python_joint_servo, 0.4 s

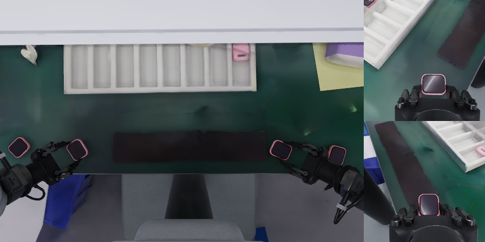R joints 59 -57 -122 122 -3 -8 -61, 177 -241 51, 26 56 -79, 91 -43 -1, 42. L joints 123 -43 -56 -123 0 22 48, 178 298 52, 24 -40 -88, -85 -53 1, 50. Camera 301 -2 967, -5 2 -100, -1 -100 -2
right.servo_j([1.026, -0.996, -2.131, 2.135, -0.060, -0.133, -1.064])
right.gripper.move(0.042)
left.servo_j([2.149, -0.747, -0.976, -2.153, 0.001, 0.384, 0.834])
left.gripper.move(0.050)

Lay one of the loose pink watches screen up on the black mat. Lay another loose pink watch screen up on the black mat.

right.servo_j([1.057, -0.970, -2.183, 2.155, -0.086, -0.152, -1.066])
right.gripper.move(0.029)
left.servo_j([2.106, -0.711, -0.903, -2.183, 0.025, 0.413, 0.824])
left.gripper.move(0.037)
